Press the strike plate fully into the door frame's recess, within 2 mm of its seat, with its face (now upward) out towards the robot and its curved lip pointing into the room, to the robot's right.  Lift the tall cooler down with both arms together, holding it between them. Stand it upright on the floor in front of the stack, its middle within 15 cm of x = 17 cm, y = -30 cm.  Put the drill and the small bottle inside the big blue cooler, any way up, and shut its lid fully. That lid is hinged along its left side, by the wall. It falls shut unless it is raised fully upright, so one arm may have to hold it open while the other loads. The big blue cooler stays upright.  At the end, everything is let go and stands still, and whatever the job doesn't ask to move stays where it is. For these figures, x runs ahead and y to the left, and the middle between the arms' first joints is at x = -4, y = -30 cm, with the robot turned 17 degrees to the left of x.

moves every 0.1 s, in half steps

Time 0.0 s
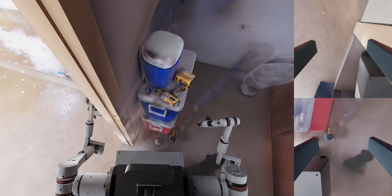C562 R605789340497597524600503499079e626783276 L401800358498600497600502500078e395778297

R506502500e505500494
R525510499501506499500e521502478 L499494507
R548520496504512498500e538504454 L499494507
R569528491506516497500e556502429 L497496506
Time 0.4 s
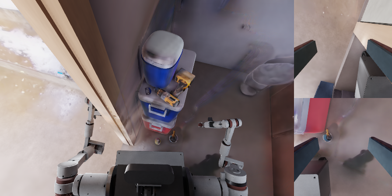C562 R611792340498597526600504493079e631783270 L401800358498600497600502500078e395778297

R590532486507520496500e571494413 L497498503
R610532480508522494500e584484393
R621526474511522491500e593470381
R631516469511522488500e598452372
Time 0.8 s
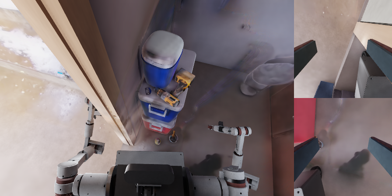C562 R634798336507594534597501477079e648778247 L401800358498600497600502500078e395778297

R632500470512520487500e601430375
R631484472515516487500e604406372
R617466478517510485500e598386384
R597450487517504485500e596366401
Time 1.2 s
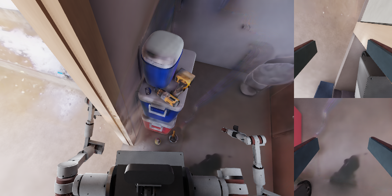C562 R659793333518588545594497467079e669758223 L401800358498600497600502500078e395778297

R574438501517500488500e588352424
R544434514517494491500e576344448
R512434528514488494500e569338474
R480440536513484498500e557342501
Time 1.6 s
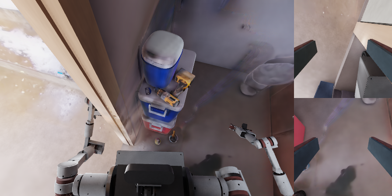C562 R665779338519580557596498471079e685727214 L401800358498600497600502500078e395778297

R453450541511480502500e544352517
R432462540507478507500e534366537
R416472539505478510500e524382550
R409482533503478511500e517400557
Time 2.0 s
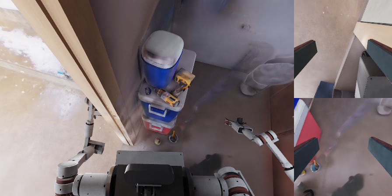C562 R650771348504576565599506486079e692701221 L401800358498600497600502500078e395778297

R412486527503480511500e509420555
R421496514498484511500e506440552
R439500509497488509500e504460542
R463500507500494506500e501476525
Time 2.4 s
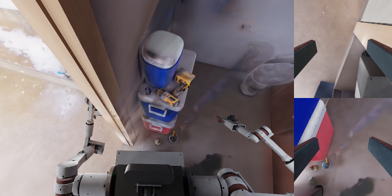C562 R635769351491576565599514496079e693689229 L401800358498600497600502500078e395778297

R484500502e500490511
R494500500
hold
hold
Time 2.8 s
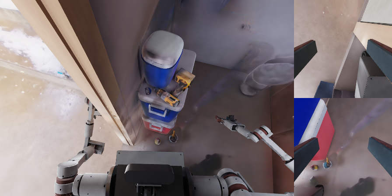C562 R634770351491576565599515497079e693688231 L401800358498600497600502500078e395778297

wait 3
R504502501500500497500e500494506
R516514507496500493500e501482523
R527530515493498487500e499466548
R536548523490496482500e495454572
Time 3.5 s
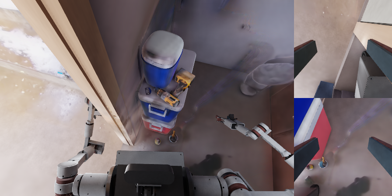C562 R638774354496579562600508497079e693683238 L401800358498600497600502500078e395778297

R538562530487494476500e489448599
R532576539485492472500e481452625
R520592543485486472500e469464647
R499608548485480472500e454482663
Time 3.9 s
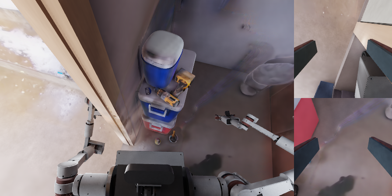C562 R645791363508584554599488505079e687675265 L401800358498600497600502500078e395778297

R473626549484476474500e439508679
R438644543485472478500e422540679
R406664530485468483500e405572674
R369682511484466491500e390602660
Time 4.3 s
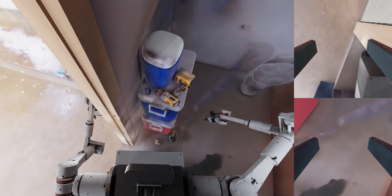C562 R631822372510588547593474527079e670685301 L401800358498600497600502500078e395778297

R337688489487464496500e378628638
R312694455487464502500e370648609
R291686427485466508500e365656579
R279670405486468512500e364654551
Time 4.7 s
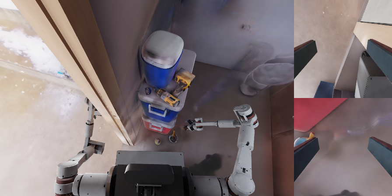C562 R591862363497592540583480552079e644714323 L401800358498600497600502500078e395778297

R288650383486474515500e372648522
R294622375488478516500e381632501
R319594377489482517500e398612486
R348568393489486514500e416586481
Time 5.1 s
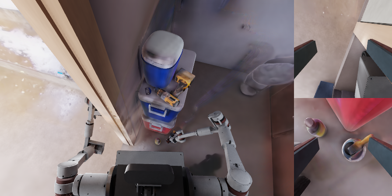C562 R550886339480593530576495565079e620740324 L401800358498600497600502500078e395778297

R389544417493492510500e436562481
R433522451496494507500e463534487
R475508480e487512496
R496502496
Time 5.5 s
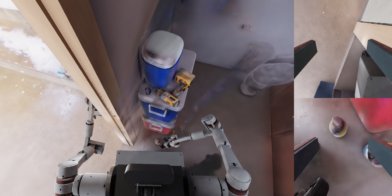C562 R537890330475593527573500568079e613748322 L401800358498600497600502500078e395778297

hold
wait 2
R497508503e494504497
R490528507e479516494
R482550510498500496500e459528489
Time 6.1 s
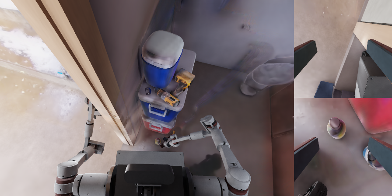C562 R537895332476593527574499568079e609750321 L401800358498600497600502500078e395778297

R472564512e440538482
R460566520e433540478
R455560521e433538475
R455550521501500501500e437534474
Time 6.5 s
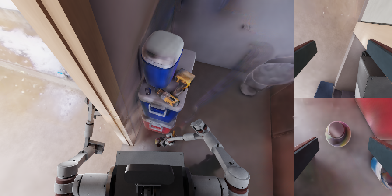C562 R529908336477594527574499568079e597758317 L401800358498600497600502500078e395778297

R461534518e450526477
R476518511501500501500e471514487
R490508505e489506495
hold
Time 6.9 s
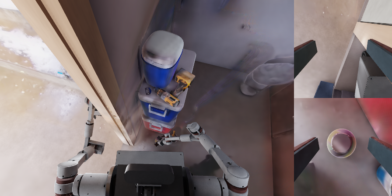C562 R525912339476593528574499567079e590761314 L401800358498600497600502500078e395778297

hold
hold
hold
R500500500499500501460
R500500500499500501460
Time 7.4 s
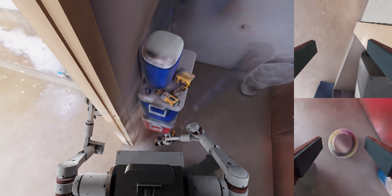C562 R524912338476593527574500568061e590761314 L401800358498600497600502500078e395778297

R501500501500500500460
R500500500500500500460
R499500499500500500465
R500498500500500500469
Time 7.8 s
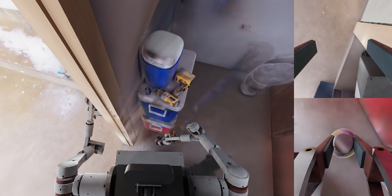C562 R524912338476593527574500567032e590761314 L401800358498600497600502500078e395778297

R501500499500500500469
R500500500500500500469
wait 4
R503498500e506500500
R505490494499498499490e516494507
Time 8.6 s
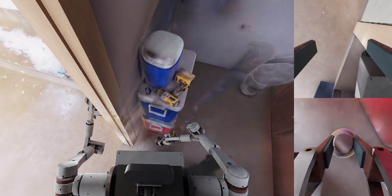C562 R525911337476593527573499568032e592760314 L401800358498600497600502500078e395778297

R511480488497494500490e529486513
R514466485494492500490e543478518
R518452484494490500490e554470524
R518438484493490502490e566462526
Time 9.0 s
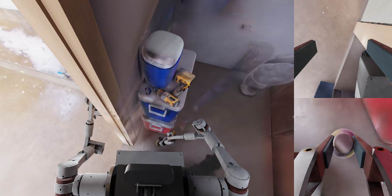C562 R527903333474594521568502573032e601755318 L401800358498600497600502500078e395778297

R514422480492486503490e573456525
R509402481495484506490e581448524
R504384484496482507490e586440520
R498368484496480510490e588436514
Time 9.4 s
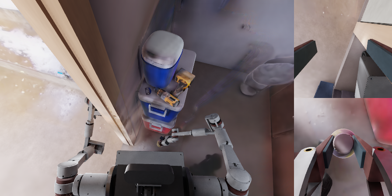C562 R528881328468594512556509582032e618744322 L401800358498600497600502500078e395778297

R494356483500476511490e588432509
R495346479503474514490e588430503
R495342479506474514490e586430496
R495340476507474513490e579432489
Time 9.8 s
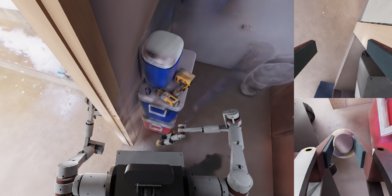C562 R526848322457590507537511592032e636729323 L401800358498600497600502500078e395778297

R498344470509472514490e575434485
R500354467512472514490e567438481
R503370467512476511490e559446478
R505388469510478510490e549456480
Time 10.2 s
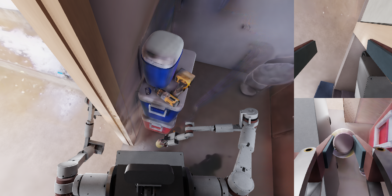C562 R526818314448585503516506599032e650717319 L401800358498600497600502500078e395778297

R506412470510482507490e539464482
R506438479509488505490e528474485
R501464487504492504490e517484491
R501486496e506494497
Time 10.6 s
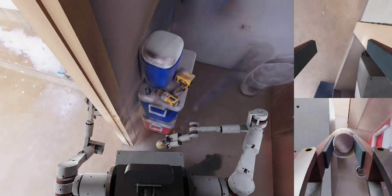C562 R527806310445584503507502600032e655712316 L401800358498600497600502500078e395778297

hold
hold
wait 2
R498500493500496500490e497496503
R495498473501484499490e486486515
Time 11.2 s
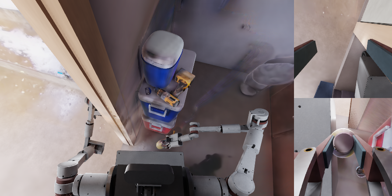C562 R527806309445584501504501600032e654711317 L401800358498600497600502500078e395778297

R494496451504470496490e473472526
R496496431505458494490e459456535
R507498416507450493490e449442540
R521502413507446490490e440432540
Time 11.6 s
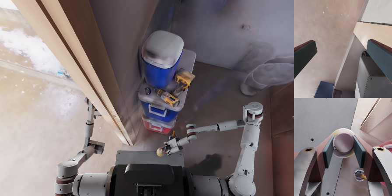C562 R527805293451586487471498596032e645701324 L401800358498600497600502500078e395778297

R537504420508444488490e437424537
R552506431508444488490e436418530
R562508446507448487490e437416523
R567508461505458486490e438422516
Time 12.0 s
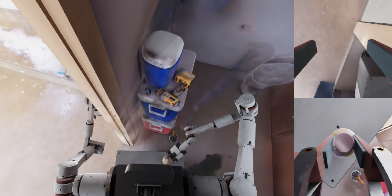C562 R538806279467591474435498576032e633685330 L401800358498600497600502500078e395778297

R562508475507466487490e447434510
R548506487505474491490e459450505
R528502493503484494490e476470502
R513502498501496496490e490490502
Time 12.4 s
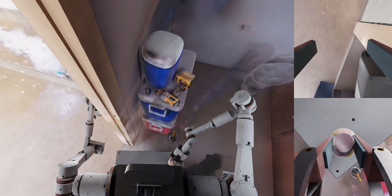C562 R546807276476593472424500564032e625675332 L401800358498600497600502500078e395778297

hold
hold
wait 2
R500516500e496514504
R500544500e488536510
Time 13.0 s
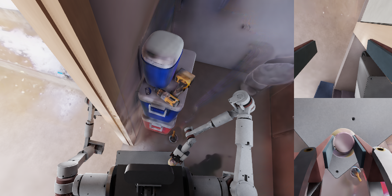C562 R546809276476593472424500564032e624677332 L401800358498600497600502500078e395778297

R500548500e486540512
R503524497e493520504
R500506497
hold
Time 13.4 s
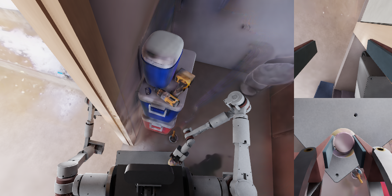C562 R546814276477593472423500564032e622681333 L401800358498600497600502500078e395778297

hold
hold
R501500501500500500540
R500500500500500500540
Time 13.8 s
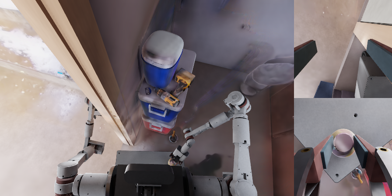C562 R546814276477593472424500564045e622681334 L401800358498600497600502500078e395778297

R500500500500500500540
R500500500500500500524
R500500500500500500509
hold
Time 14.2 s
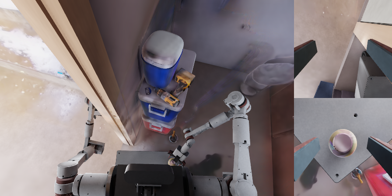C562 R546814276477593472424500565077e622681333 L401800358498600497600502500078e395778297

hold
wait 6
R500496508e501492499
R504484531504506496500e500470494
R508468562511516491500e500444489
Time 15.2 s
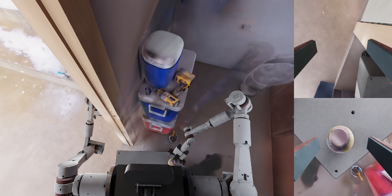C562 R547812280478594475426501567077e622676332 L401800358498600497600502500078e395778297

R507450586517522488500e501418479
R507430606519526485500e499394466
R511408614522532485500e499376452
R512388616526538486500e501366435
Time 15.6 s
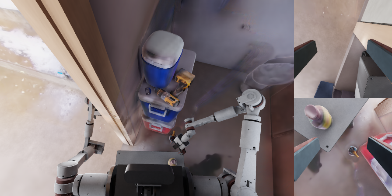C562 R549795303485599493444497583077e622653324 L401800358498600497600502500078e395778297

R512368613528540488500e502360416
R512354602529542489500e500362398
R512346583531544493500e499370384
R510342562531544496500e500382371
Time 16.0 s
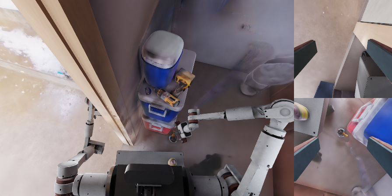C562 R553764321494598517474482595077e622626302 L401800358498600497600502500078e395778297

R511342544530542498500e497396363
R509350522530540501500e498412359
R509364508528536502500e499430361
R505380494524532504500e499448370
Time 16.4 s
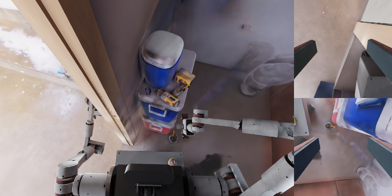C562 R555733324502593537503463593077e622608274 L401800358498600497600502500078e395778297

R505402486520528505500e501464385
R505422483517520505500e501476402
R505444486513516504500e501486426
R503468491507508501500e499492460
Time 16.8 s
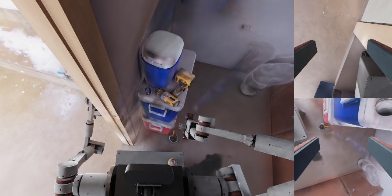C562 R556718321506589546518454587077e622603255 L401800358498600497600502500078e395778297

R500488497e500498486
hold
hold
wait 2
R497496506500504503500e499500499
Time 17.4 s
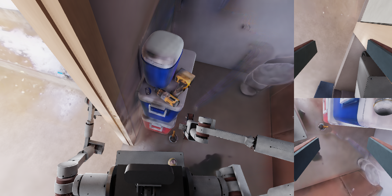C562 R556717321506589546519454587077e622603254 L401800358498600497600502500078e395778297

R498488520503516508500e499500501
R495476537505528515500e500500506
R493466554505538524500e500500508
R497458571505550530500e499500510
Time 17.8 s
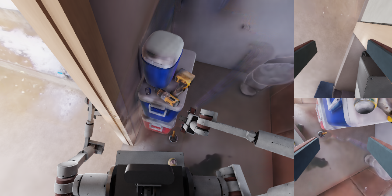C562 R555711330504588548546456577077e622603255 L401800358498600497600502500078e395778297

R501450581508556532500e498500511
R508444587510560536500e498502511
R516442591508562538500e499502513
R524440594510564536500e496502516
